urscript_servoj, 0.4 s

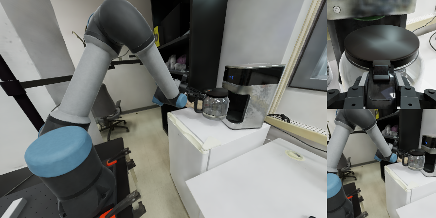R joints -158 -53 108 -198 -142 31, 634 195 202, 75 -55 -37, -59 -81 0, 28. Camera 162 -291 416, 35 84 -42, 91 -41 -7
servoj([-2.7506, -0.9243, 1.8870, -3.4506, -2.4852, 0.5472])
rq_move(172)

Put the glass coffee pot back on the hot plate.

servoj([-2.7874, -0.8901, 1.8316, -3.4498, -2.4555, 0.5140])
rq_move(254)
